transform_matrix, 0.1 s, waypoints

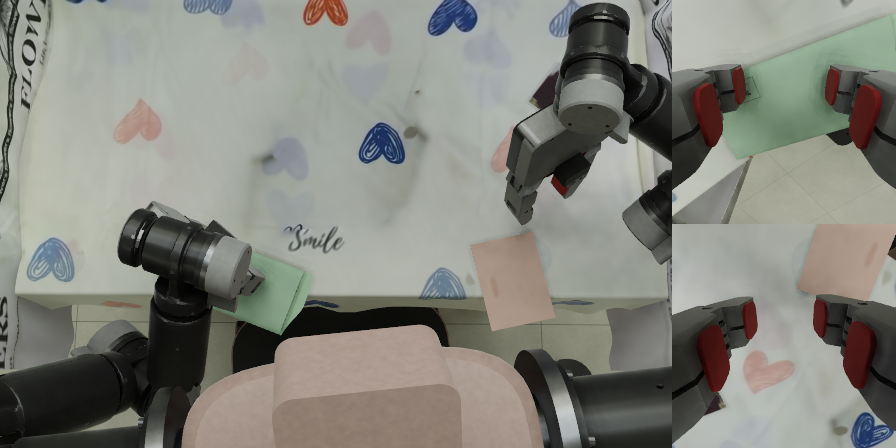R 304 -328 64, -23 -9 -97, -40 91 1, 64. L 269 164 22, 9 -9 -99, -75 -67 -1, 90. Camera 81 16 1173, 19 -2 -98, -11 -99 0
right matrix: -0.886 -0.404 -0.228 0.304 -0.395 0.915 -0.085 -0.328 0.243 0.015 -0.970 0.064; gripper: 0.064
left matrix: 0.660 -0.746 0.086 0.269 -0.741 -0.666 -0.087 0.164 0.122 -0.006 -0.992 0.022; gripper: 0.090

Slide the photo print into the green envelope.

right matrix: -0.885 -0.406 -0.226 0.321 -0.397 0.914 -0.088 -0.337 0.242 0.012 -0.970 0.066; gripper: 0.058
left matrix: 0.660 -0.746 0.086 0.269 -0.741 -0.666 -0.087 0.163 0.122 -0.007 -0.992 0.022
